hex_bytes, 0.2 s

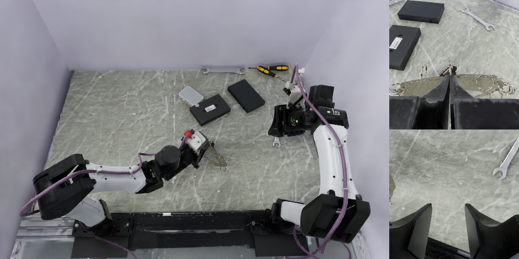R 297 747 452, -34 78 53, 94 22 28, 43. L 59 788 410, 74 12 66, 67 0 -74, 1. Camera 957, 2 86 52, 100 -2 0

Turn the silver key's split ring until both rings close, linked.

7FF8018048027F88047F37B982093F8586A67E5FFF
